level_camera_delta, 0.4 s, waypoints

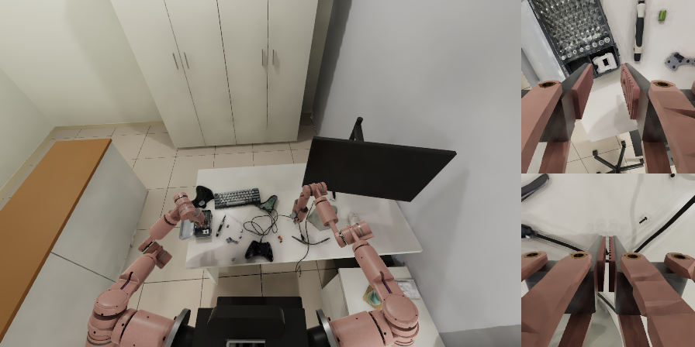R 192 1167 597, -4 100 4, -48 -5 87, 3. L -330 1070 529, 3 99 12, 97 0 -26, 27. Camera 1205, -1 77 64, 100 1 0

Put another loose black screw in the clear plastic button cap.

R494501494501500500497 L500500500499500500501
